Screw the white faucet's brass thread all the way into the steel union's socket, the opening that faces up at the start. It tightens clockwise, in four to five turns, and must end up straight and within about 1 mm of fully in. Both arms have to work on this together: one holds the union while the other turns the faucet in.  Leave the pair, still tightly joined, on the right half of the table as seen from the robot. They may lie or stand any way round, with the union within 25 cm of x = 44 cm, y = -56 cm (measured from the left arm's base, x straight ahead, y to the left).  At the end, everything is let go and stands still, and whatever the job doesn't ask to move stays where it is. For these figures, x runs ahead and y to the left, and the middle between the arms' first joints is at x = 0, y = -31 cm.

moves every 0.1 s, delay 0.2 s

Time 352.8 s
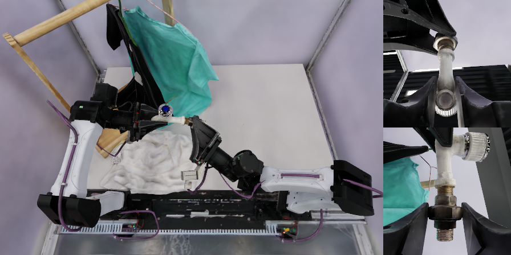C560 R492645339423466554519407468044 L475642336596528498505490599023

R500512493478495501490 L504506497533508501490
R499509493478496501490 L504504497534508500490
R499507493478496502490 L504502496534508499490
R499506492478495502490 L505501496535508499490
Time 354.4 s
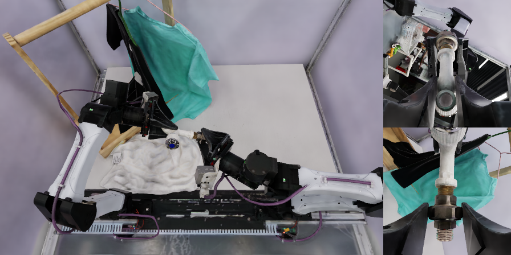C560 R498652329417506555521411541044 L481647330596529496528411537023

R498496490478494505490 L501488495538509493490
R497496491478495505490 L502488495538509493490
R498496492478495505490 L502488497539509492490
R497495492478496505490 L503487496539509492490
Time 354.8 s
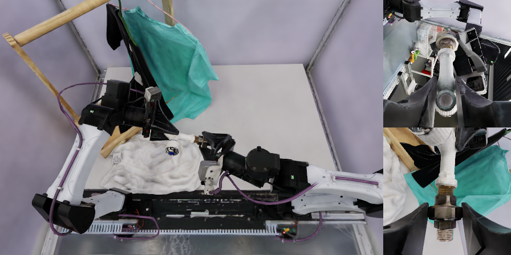C560 R498653326414515549519420557044 L482648328596527494527404511023

R496494493478496505490 L502486497539508492490
R495494494479497504490 L502487497538508492490
R494494495479497504490 L502487498538508491490
R494494495479497504490 L502488498538508491490
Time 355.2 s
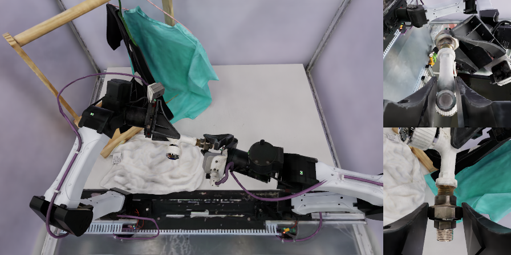C560 R500653323412523542517433572044 L484647326597524493522404483023

R493494495479497504490 L502488497538508491490
R492494495478497504490 L502488497538508491490
R491494495478497503490 L502489497537507491490
R491495495478497503490 L502489497537507491490
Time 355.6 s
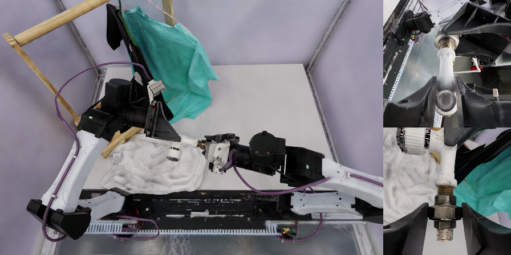C560 R500652321411530535516448584044 L485646325597521491515412455023

R491495495478497503490 L502490497536508490490
R491496495478497503490 L501491497535508490490
R490497496478497503490 L503493497535508490490
R489496495478497503490 L502492497535508490490
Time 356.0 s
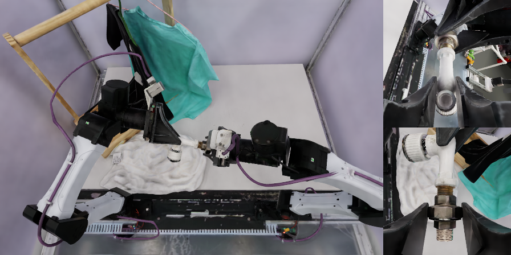C560 R501650319410535527515465593044 L485645324598518491507428431023

R489494495479496503490 L502491497535508490490
R488493496479497503490 L502490497535508490490
R488493497479497503490 L501490498535507489490
R488493496478497503490 L501491498535507489490
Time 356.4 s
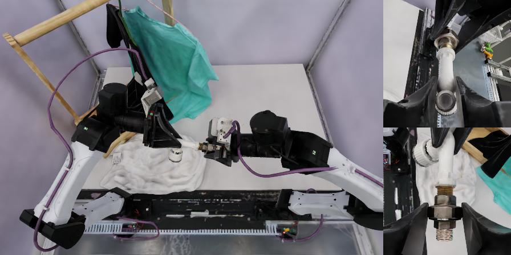C560 R501650317410540518513484598044 L486644322598515489498448415023

R488492497478497503490 L500490498536507489490
R488491497478497503490 L501489498536507489490
R489490497479497503490 L500489498536507489490
R488491497478497502490 L501491498535507488490
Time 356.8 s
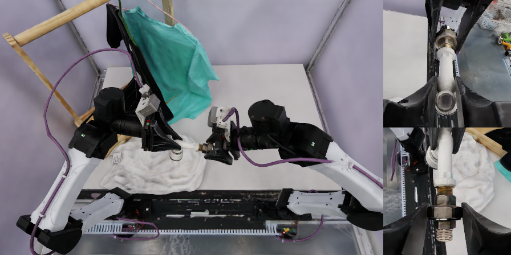C560 R501648316410542509512503599044 L486643321599512487491473404023

R487491497478497502490 L501491498535506488490
R488490497478497503490 L501490498535506488490
R488489498478497503490 L501489499535506489490
R488489499478498503490 L501489500535505489490
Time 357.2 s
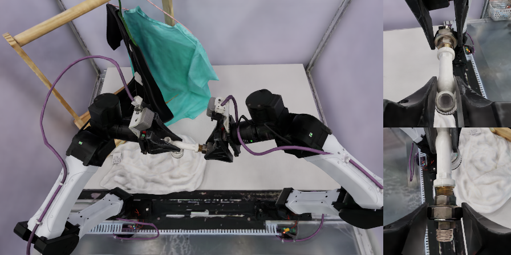C560 R501646314410544500511522597044 L485642319599508485485501401023

R488489500478498502490 L500490501535505489490
R487490499478498502490 L501491500535505488490
R487492500484498503490 L502492501527504491490
R488494502489498503490 L502492501519503493490
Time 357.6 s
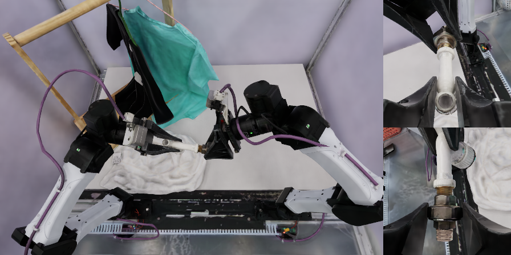C560 R501644313410543491510541591044 L485640318598504483483529406023

R488496504494499503490 L503493503512502495490
R488496505496499503490 L503493504510501496490
R488497505497499503490 L502494504508501496490
R488497506498499503490 L502493505508501496490
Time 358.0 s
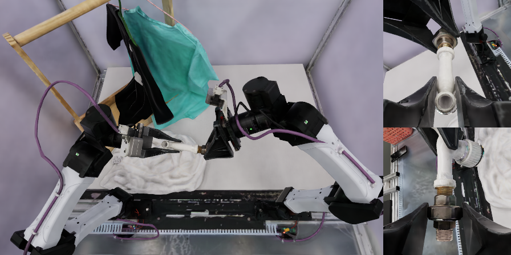C560 R501642312410542487510549587044 L485640317598502481482542411023

R487497506498499503490 L502494505508501496490
R487497506498499503490 L502494505508501496490
R487497506498499503490 L502494505507501496490
R487497507498499503490 L501493505507500496490
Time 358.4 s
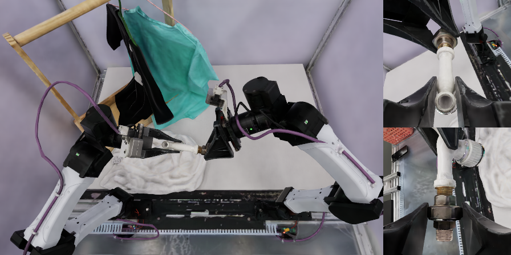C560 R501642312410542486510550586044 L485640317598502481482542411023

R487497507498499503490 L501493505507500496490
R487496507498499503490 L501493505507500497490
R487497507499499503490 L501493505507500497490
R487497507499499503490 L501494505507500497490
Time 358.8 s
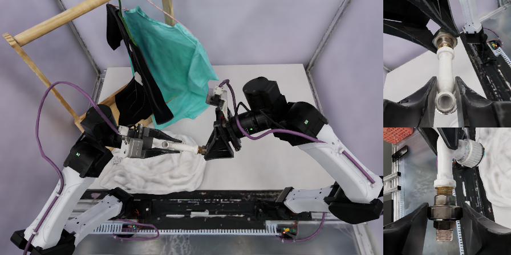C560 R501642312410542486510550586044 L485640317598502481482543412023

R487497507500499503490 L501494505506500497490
R487497507500499503490 L501494505506500497490
R487495507494499503490 L501493504513500495490
R487493506489499503490 L499492503521501492490
R488491505484499502490 L498491503528501490490
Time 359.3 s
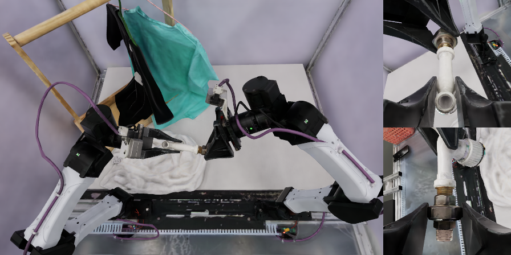C560 R501642312410542486510551585044 L485640316598502480482544412023

R488491505482499502490 L498491502531501489490
R488490504481499502490 L498490502532501489490
R489489503480499502490 L498490501533501489490
R489488503480499501490 L498490501533501488490
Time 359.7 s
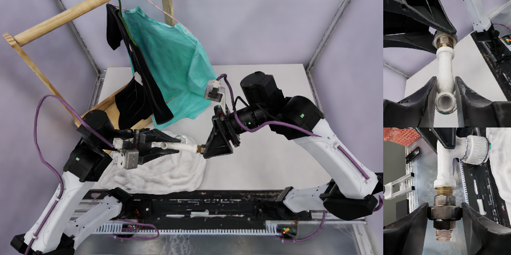C560 R500640312410540480511562577044 L484639316598499480485561422023

R490488503479500501490 L497490502533500488490
R490488503479500501490 L496491502533500488490
R491488503479500501490 L495491501532500489490
R493487503479500501490 L493491501532499489490
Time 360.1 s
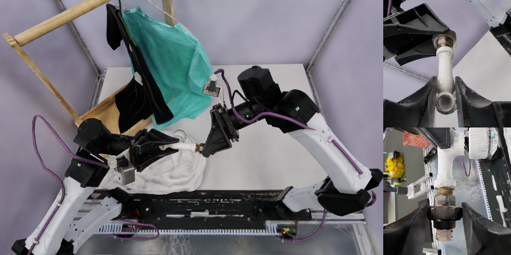C560 R500638311411536474512576564044 L484637316598495479492581442023

R492486503479500500490 L494490500532498489490
R492486502479500500490 L496491500532498489490
R493485501478500500490 L496491499531498489490
R492486502478501499490 L497492500530497489490
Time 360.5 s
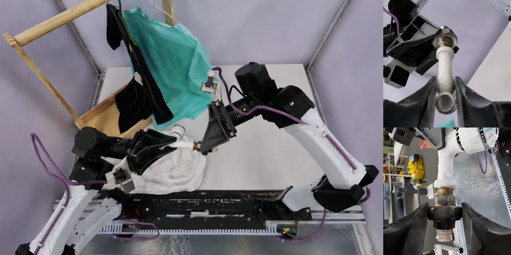C560 R498635312410532469514586548044 L482635316597491478502594466023

R491487503478502499490 L497493501530496489490
R491486504478502499490 L496493502529495489490
R490486505478502499490 L497493503529494489490
R489488506478502498490 L497494503528494489490
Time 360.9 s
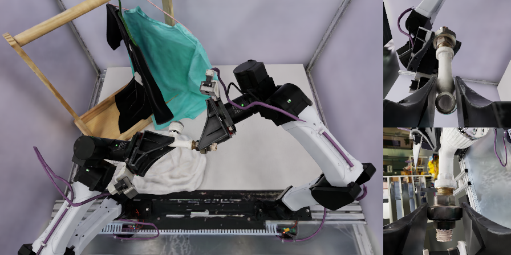C560 R497631311410527465516594531044 L481633315596486477513599494023

R490488507477503498490 L497495504527493489490
R490489507477503497490 L496496505526493490490
R490490507477504497490 L497497505525493490490
R490491507477504497490 L497497506525492490490
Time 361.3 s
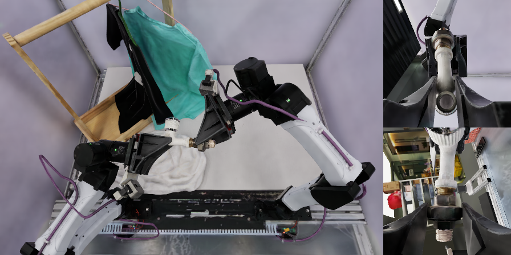C560 R496626311410522463518598512044 L480631314596482477524595523023

R491491507477504497490 L496497507525492490490
R491490508479506496490 L496497507526491489490
R491489508480507496490 L496496507526491489490
R490488508480507496490 L496496506526490489490
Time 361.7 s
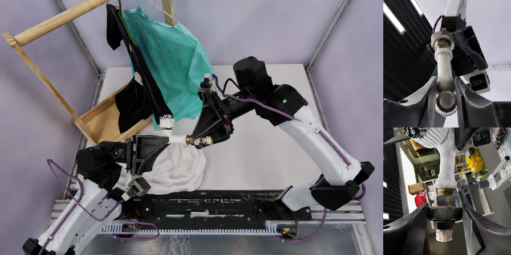C560 R494623312409516461521597491044 L479629314595476478531583546023

R490489507479507495490 L496495506526489490490
R489489507480508495490 L498494505526489490490
R488490507480509495490 L499493504526488490490
R487491507479510494490 L500494505526488489490
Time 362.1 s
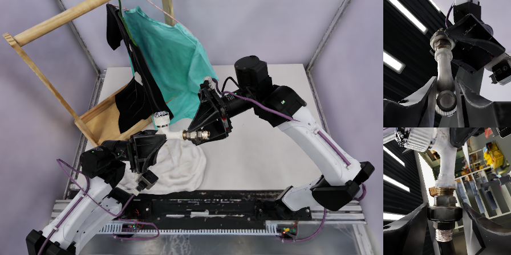C560 R492619313408512463523593472044 L478627315593470480535566567023

R487491509479511493490 L499495506525488489490
R485492511479512493490 L498496508524487489490
R484493513480513492490 L498496509523486490490
R486497512485511493490 L499499507516490493490
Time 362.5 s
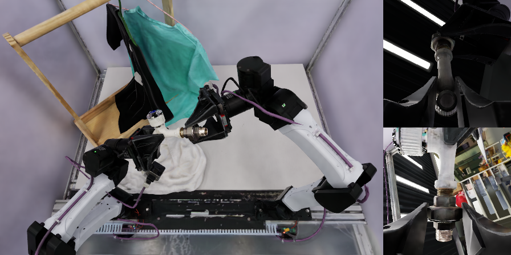C560 R491614313407509464525586456044 L478624315591464481534543584023

R488501511489510495490 L500502506509493497490
R490504512494509496490 L501504506503496499490
R490505512496508496490 L501505506
R491507511497508497490 L502506506
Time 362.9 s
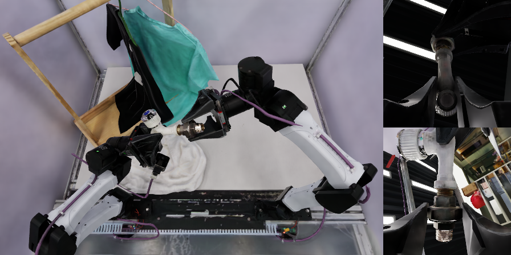C560 R489611314406507466526579445044 L477622316590460482529525592023

R491507511497507497490 L502506506
R492507511498507497490 L502506505
R493507510499506497490 L503505505
R493508509499505497490 L503505505498500502490
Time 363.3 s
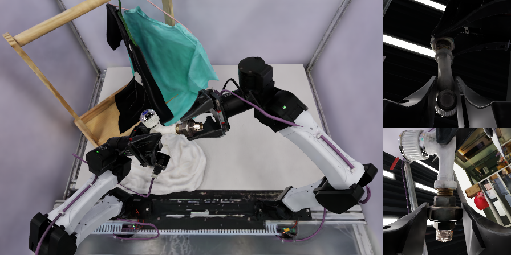C560 R489611314406507468526578442044 L476622316590459483528523593023

R493508509499505497490 L503505505498500503490
R493508509499505497490 L503505505498500503490
R493508509499505497490 L503505505498500503490
R496507509499505497490 L501506505498500503490
R498506509499505497490 L499507505498500503490
R500505508499505497490 L497508505498500503490
R502503507499504498490 L495509504497501503490
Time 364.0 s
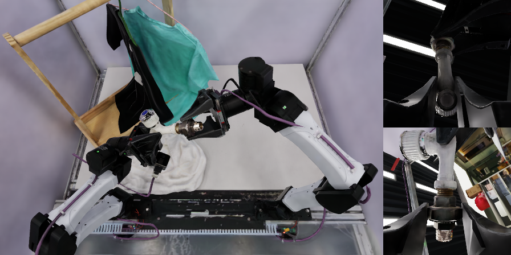C560 R489611314405508468525577442044 L476622316589458484528523593023

R503502504499503498490 L496508502498501502490
R503501502 L497506500498502502490
R504499500 L499504498
R504498500 L499503498
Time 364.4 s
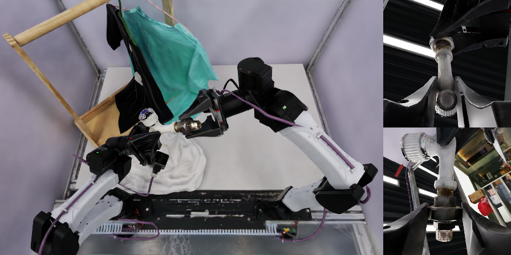C560 R488612316404510472525576440044 L475623317590459485527525593023

R504498500 L499502498
R504498500 L498502499
R504498500 L499502498
R504497499 L499502498
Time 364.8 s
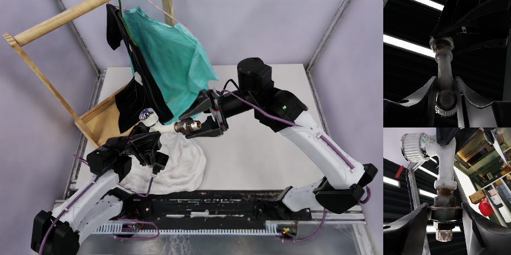C560 R488613316404510473526575440044 L475624318590459485528526593023

R504496499 L499501498
R504496499
R504496499
R504496499502499502490
